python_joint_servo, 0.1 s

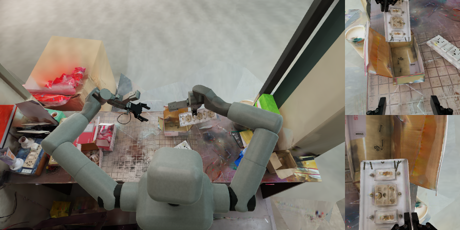R joints 116 24 -121 -89 39 44 51, 509 -97 159, 29 0 -96, 95 12 29, 2. L joints -108 52 126 -76 -68 -8 -67, 471 165 176, -4 -79 -62, -100 7 -3, 69. Camera -122 2 1182, 51 2 -86, 2 -100 0
right.servo_j([2.025, 0.420, -2.114, -1.556, 0.682, 0.764, 0.884])
right.gripper.move(0.002)
left.servo_j([-1.883, 0.907, 2.205, -1.325, -1.191, -0.140, -1.163])
left.gripper.move(0.069)

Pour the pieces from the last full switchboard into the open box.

right.servo_j([2.041, 0.448, -2.122, -1.659, 0.607, 0.718, 0.793])
right.gripper.move(0.000)
left.gripper.move(0.070)
